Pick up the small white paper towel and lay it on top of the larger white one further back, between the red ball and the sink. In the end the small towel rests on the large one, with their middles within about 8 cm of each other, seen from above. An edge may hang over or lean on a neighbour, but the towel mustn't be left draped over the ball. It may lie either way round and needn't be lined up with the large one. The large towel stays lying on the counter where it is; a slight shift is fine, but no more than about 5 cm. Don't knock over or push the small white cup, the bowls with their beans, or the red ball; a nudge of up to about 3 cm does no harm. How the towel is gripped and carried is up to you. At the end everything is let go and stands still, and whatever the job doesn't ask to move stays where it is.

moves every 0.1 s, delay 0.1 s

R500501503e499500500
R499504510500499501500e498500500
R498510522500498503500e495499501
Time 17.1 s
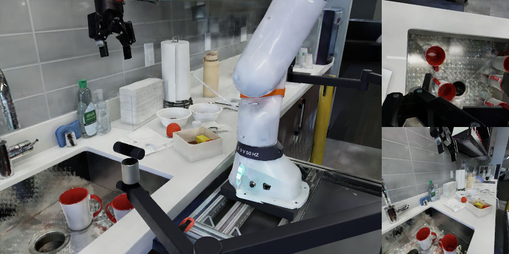C522 R453539453514595471455480413088e556460435

R497516537501497505500e492499502
R498523553502496506500e488498503
R501529566503495507500e485498504
R506534576503493507500e482498506
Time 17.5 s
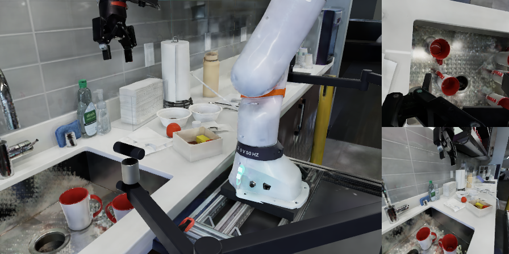C522 R452543463510595472458478412088e554460436

R512537583504492508500e481498508
R519540589505490508500e481498510
R528543593506489508500e481499513
R537544594507488507500e482499515
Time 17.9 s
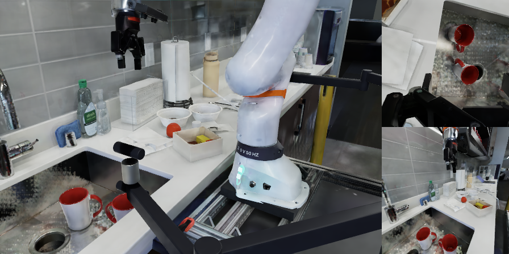C522 R455554488504597475466478409088e549459438

R546545593508487506500e483500517
R555546590509486506500e485500518
R563545585509485505500e488501520
R570544578509484504500e490501521
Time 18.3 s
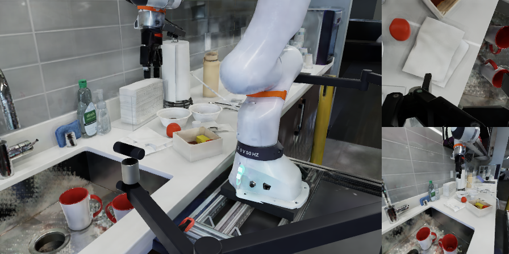C522 R469568517499598483478483404088e544459444

R574543570509484502500e493501522
R576541562509484501500e495502522
R576538553508484500500e497502522
R574535544507484500500e499502521
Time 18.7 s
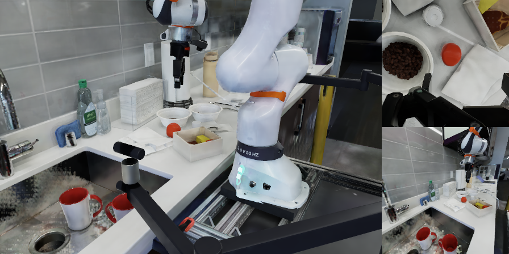C522 R492581538498600491493490401088e542459450

R571531536507485499500e501503519
R565528529506486499500e502502517
R558524522505487499500e503502514
R548519516504489499500e503502511
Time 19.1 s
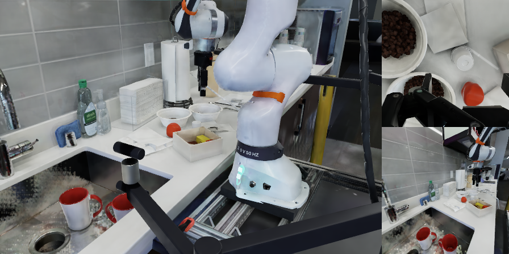C522 R514591549498600496506496400088e542460456

R537514511504491499500e503501508
R525509508503493499500e502501504
R514504505503495499500e501500501
R507501503502497499500
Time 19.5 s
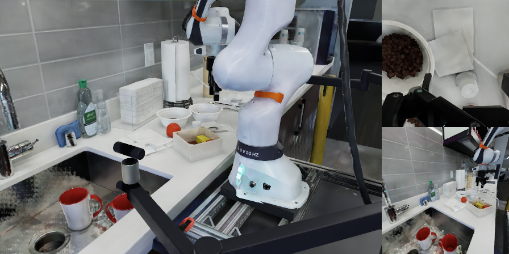C522 R525596552499600498513498401088e542461459

R503499502502498499500
R502499502502498499500
R502499502
R503499502
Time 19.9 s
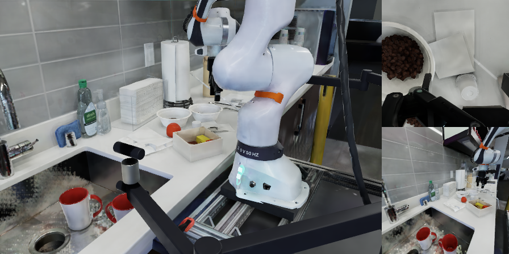C522 R525596552499600498514499401088e543461460

R503499501
R502499500
hold
hold
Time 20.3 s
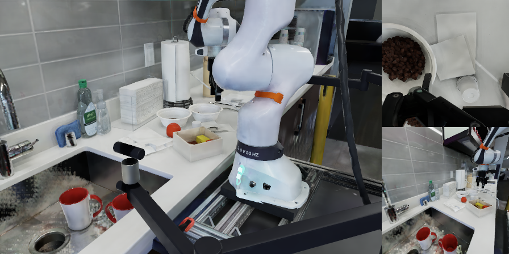C522 R526596553500600500515500401088e543461460

hold
hold
hold
hold
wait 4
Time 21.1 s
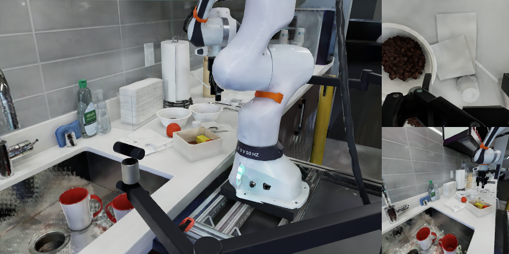C522 R526596553500600500516500401088e543461459

hold
hold
R503511494501499500486
R506522488502498500486
R509538481504496500475
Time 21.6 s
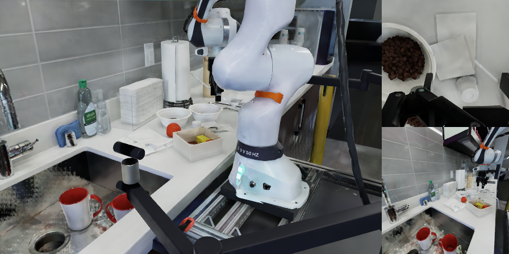C522 R526597552500600501516501401080e543461459

R511551478505495500485
R509555482506495500475
R508556487506495500483
R505547495504496500491
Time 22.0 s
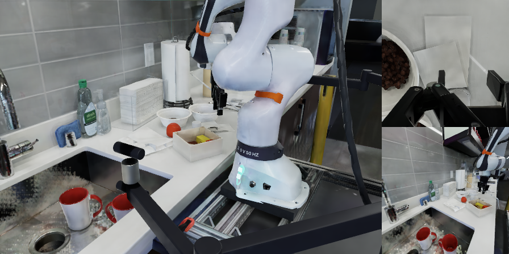C522 R528609546499600507521507402052e542461462

R504538500502497500500
R503529504
R502522505
R502519506
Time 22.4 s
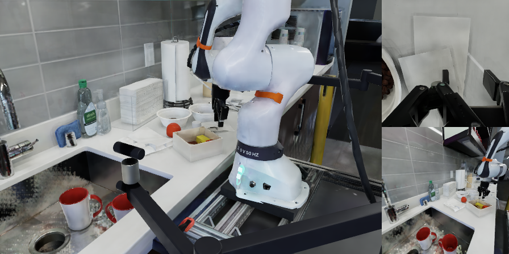C522 R529619543499599510524510403048e541464471

R501517506
R501517506
R501518507
R501517507
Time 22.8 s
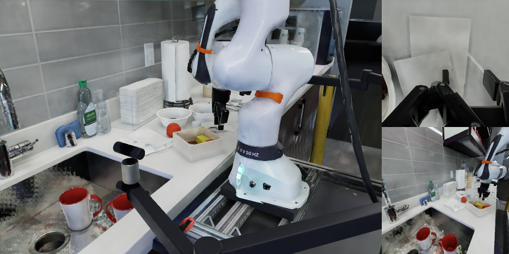C522 R529622543499599510524510404048e540465474

R501515507
R500512508500500500460
R500510508500500500460
R500508508500500500460
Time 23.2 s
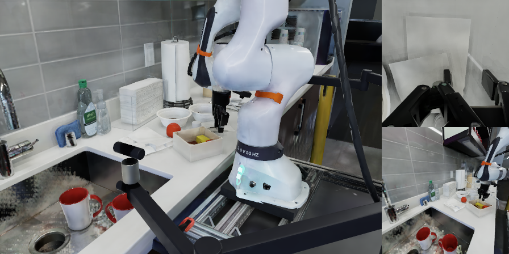C522 R529624543499599510525510404040e540467477

R500508508500501500465
R500508508499501500474
R500508507499501500483
R500507506499501500492
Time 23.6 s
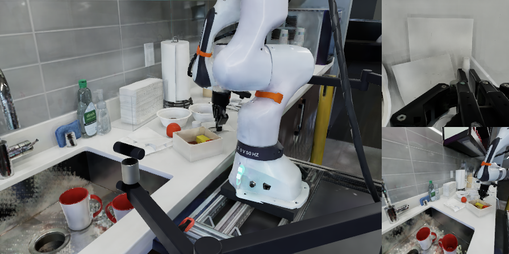C522 R529625544499599511525511404009e540467478

R501506504499501500492
R501506502499501500492
R501505501
R501505501
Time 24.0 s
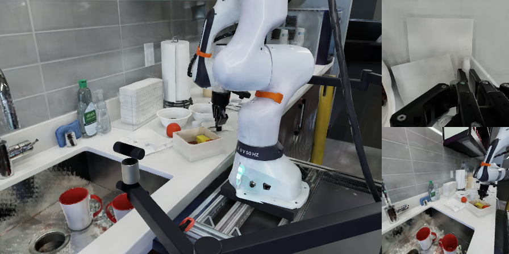C522 R529625545499599511525511404009e540467478

R501505500
R501505500
R501505500
R501505500
R501505500
R501505500
R501505500
R501505500
R501493499
R501481498
R501460496
R501439494
R499419492499504500492
R498407489499507501492
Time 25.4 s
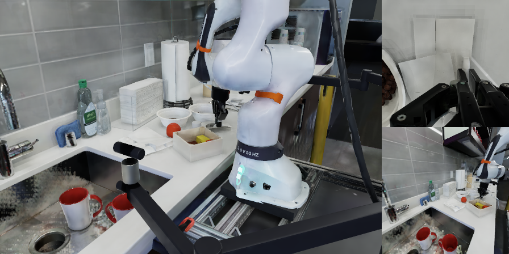C522 R529619546499600509525509404009e541465472

R489404487499511501492
R481406486499514501492
R461419486498516500492
R446432487497517500492
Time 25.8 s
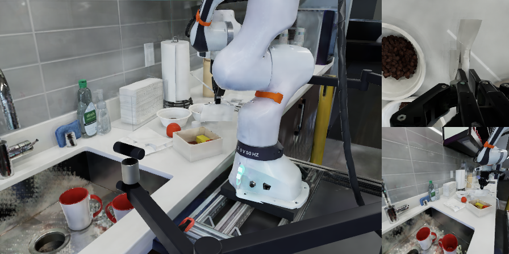C522 R526593547499600508516508402009e544459450

R431454489496519501492
R423470492496520501492
R420486494495520501492
R419495496494520501492
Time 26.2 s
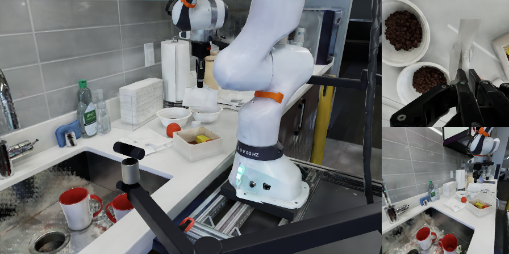C522 R507579545500600507499507400009e542459441

R422502499494519501492
R425505500493518501492
R437506501494517501492
R447505501494515500492
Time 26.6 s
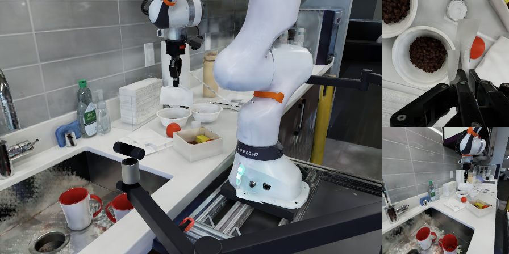C522 R484578545500600504483504402009e538460449

R467502500496511499492
R483500499497507499492
R495497498498504498492
R501496497499503498492
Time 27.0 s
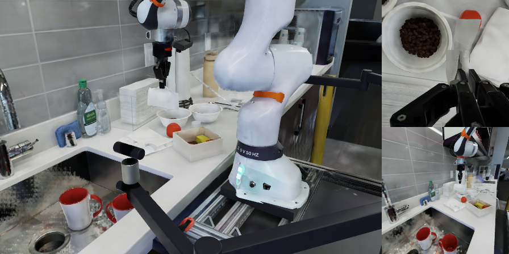C522 R473580546498600501474500403009e534461457

R502495496499502497492
R502495496499502497492
R502495496
R501497497
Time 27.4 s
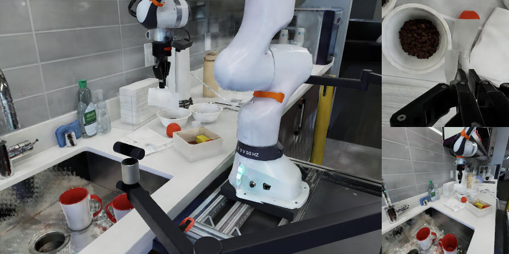C522 R473580545499600500472499404009e534461458

R501498498
R502499498
R502499499
R502498500
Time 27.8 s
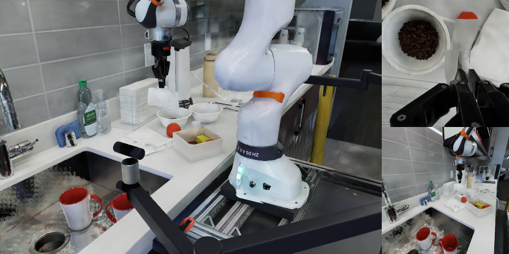C522 R472580545501600499472500404009e534461458

R502498500
R501499499
hold
hold
hold
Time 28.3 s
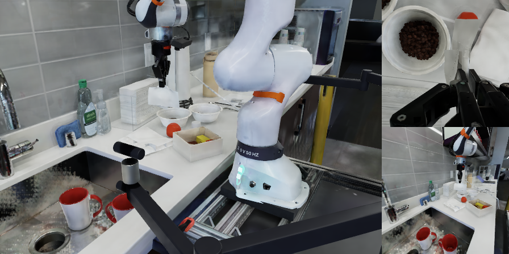C522 R473579545501600500472500404009e534461457

hold
hold
hold
hold
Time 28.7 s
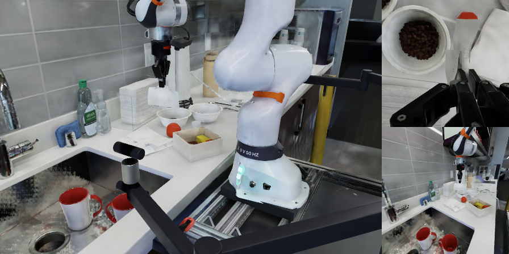C522 R473579545501600500472500404009e534461457

hold
hold
hold
hold
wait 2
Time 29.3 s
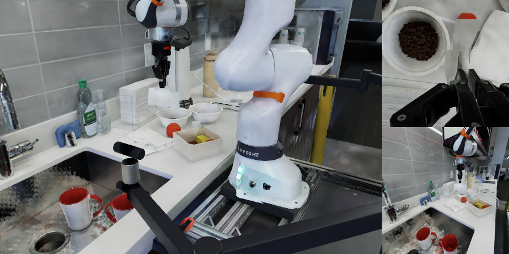C522 R473579545501600499472500404009e534461457

hold
hold
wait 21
R498505489500508501492
R496511477500516501492
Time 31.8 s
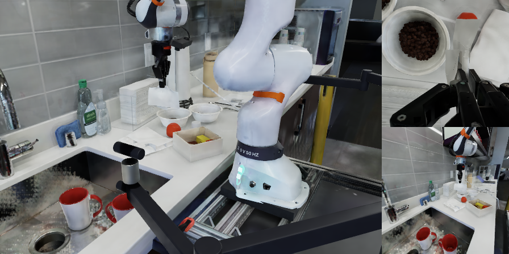C522 R473580545501600500472500404009e534461457

R491520461500526500492
R487526449500533500492
R482531443500536500492
R481535442501537500492
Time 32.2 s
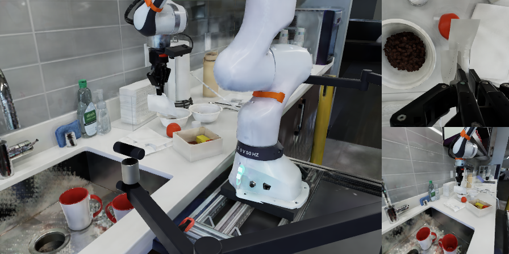C522 R470586535501600499450500413009e534461455

R479539445501530501492
R477542449500523501492
R475546455500514500492
R471550460499509500492
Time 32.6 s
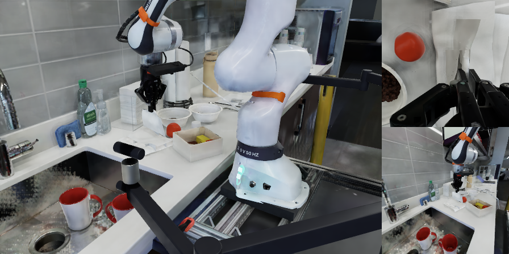C522 R464598518500600501429501430009e531461454

R470550467499505500492
R470549472498504500492
R474542479498503500492
R477536484498503500492
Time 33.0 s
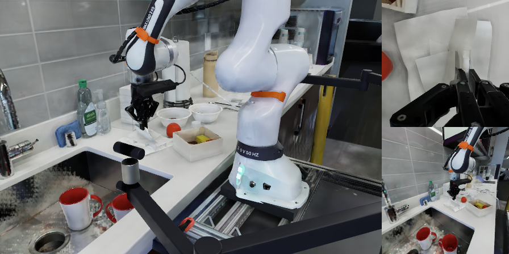C522 R457611508500600501426501433009e526463461

R482523493
R487513500
R490506504
R492503505
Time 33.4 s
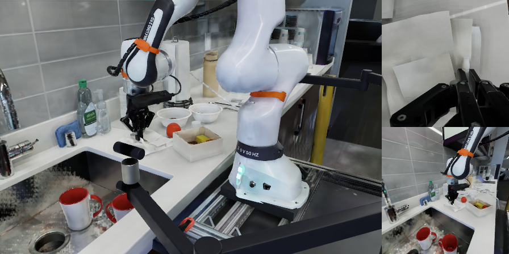C522 R454617504500600500425500433009e522466468

R493502504
R494503503
R495503502
R497503501
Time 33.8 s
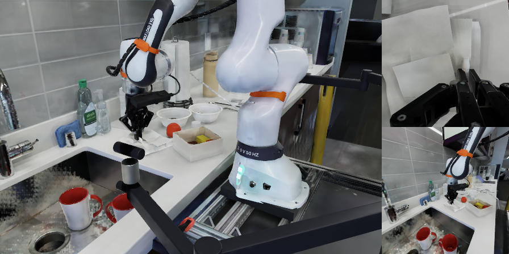C522 R453618505500600500425500434009e522467469

R499502500
hold
hold
R502499500
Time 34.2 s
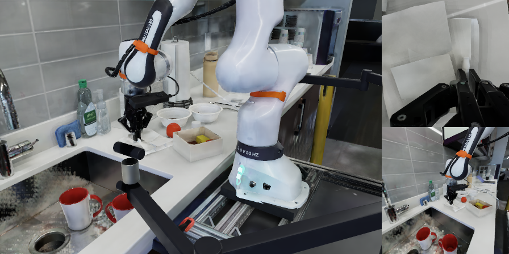C522 R452619505500600500424500435009e521468470

R502498500
R501498500
hold
hold
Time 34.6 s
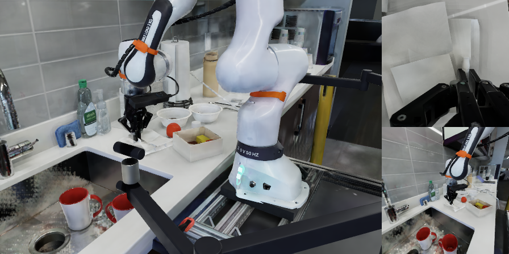C522 R452619505500600500424500435009e521468470

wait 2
R501498500500500500522
R501498500500500500522
R501497500500500500534
R501497500500500500525
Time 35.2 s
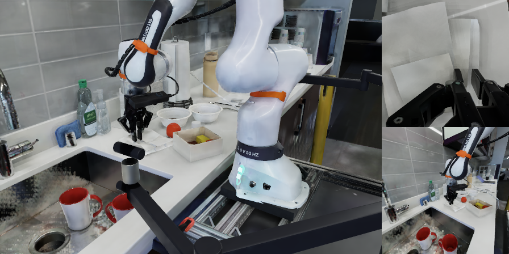C522 R452618505500600500424500435022e521468470

R501486499500500500531
R501477498500500500522
R503459495500499501528
R506445494500499501519
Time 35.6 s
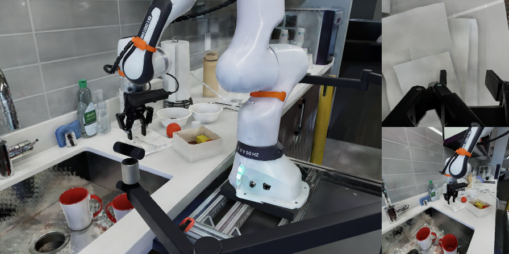C522 R452615505501600500424500435057e522466466

R510441493500498501527
R514443492501498500518
R514462493501498500515
R513481494501499500508
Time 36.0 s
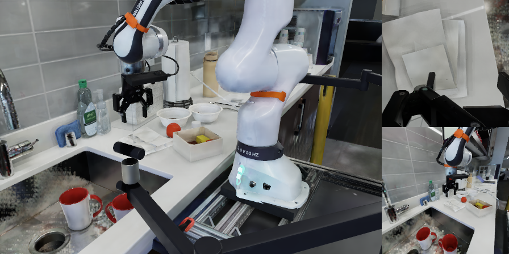C522 R452599503501600499424500435083e529461453

R510496496
R507504496
R504506497
R502505498
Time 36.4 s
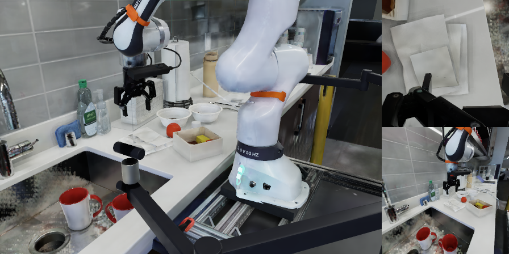C522 R454595502502600501424502435088e532460447

R501503500
R500502501
R499501502
R498501502
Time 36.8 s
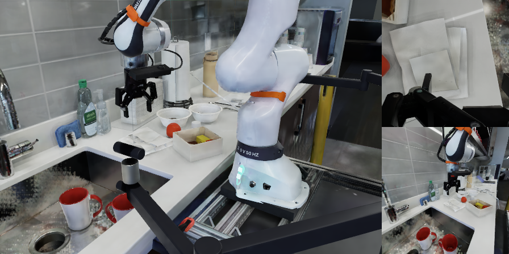C522 R455595502501600499424500435088e532460447

R498501501
hold
hold
hold
